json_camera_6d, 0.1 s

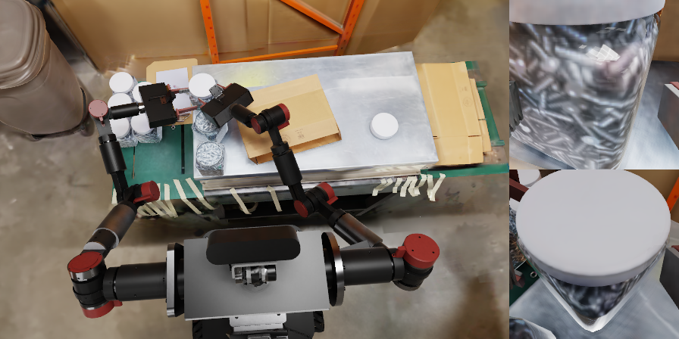R -146 -249 1144, -54 -44 72, 76 -63 18, 70. L -223 -245 1198, 91 -25 34, 35 90 -28, 66. Camera 1303, 0 -30 -96
{"right": {"position": [-0.146, -0.249, 1.144], "rotation": [-0.378, -0.642, -0.667, 0.755, -0.630, 0.179], "gripper": 0.070}, "left": {"position": [-0.223, -0.245, 1.198], "rotation": [0.233, -0.369, -0.900, 0.347, 0.896, -0.278], "gripper": 0.066}}

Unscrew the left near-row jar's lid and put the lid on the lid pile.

{"right": {"position": [-0.147, -0.249, 1.145], "rotation": [-0.377, -0.643, -0.667, 0.753, -0.632, 0.184], "gripper": 0.070}, "left": {"position": [-0.223, -0.245, 1.198], "rotation": [0.233, -0.369, -0.900, 0.347, 0.896, -0.278], "gripper": 0.066}}
